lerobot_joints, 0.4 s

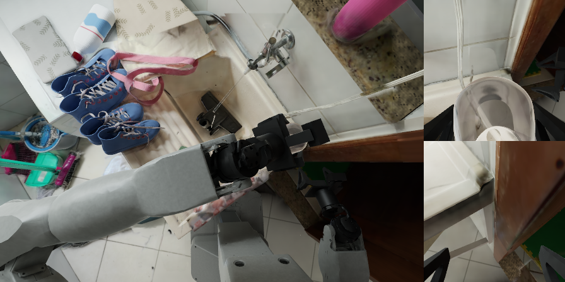R joints 39 -3 -4 138 -5 -48 -1, 360 -254 273, 78 -3 -62, -2 -100 2, 89. L joints 61 48 -69 -126 74 46 -1, 457 -66 505, 24 -77 -59, -95 -30 1, 74. Camera 410 147 933, 11 -5 -99, -3 -100 4
{"right_j1.pos": 38.7, "right_j2.pos": -3.4, "right_j3.pos": -4.3, "right_j4.pos": 137.6, "right_j5.pos": -5.1, "right_j6.pos": -47.5, "right_j7.pos": -1.1, "right_grip.pos": 99, "left_j1.pos": 60.7, "left_j2.pos": 47.7, "left_j3.pos": -68.6, "left_j4.pos": -126.1, "left_j5.pos": 74.3, "left_j6.pos": 46.4, "left_j7.pos": -1.1, "left_grip.pos": 82}

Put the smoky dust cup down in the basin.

{"right_j1.pos": 38.7, "right_j2.pos": -3.4, "right_j3.pos": -4.3, "right_j4.pos": 137.6, "right_j5.pos": -5.1, "right_j6.pos": -47.5, "right_j7.pos": -1.1, "right_grip.pos": 99, "left_j1.pos": 62.6, "left_j2.pos": 47.9, "left_j3.pos": -70.4, "left_j4.pos": -126.3, "left_j5.pos": 75.0, "left_j6.pos": 45.1, "left_j7.pos": -1.4, "left_grip.pos": 64}
